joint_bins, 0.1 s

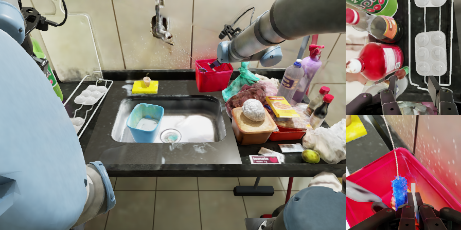R joints -82 -125 -94 -25 121 -46, 734 -207 110, 32 56 -77, 87 -50 -1, 4. L joints -61 -62 -124 -65 99 38, 369 401 281, 21 28 -94, -12 -94 -31, 45. Camera -155 -36 613, 73 2 -68, 1 -100 -2

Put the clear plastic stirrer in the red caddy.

128 128 128 128 128 128 53 128 128 128 128 128 128 130
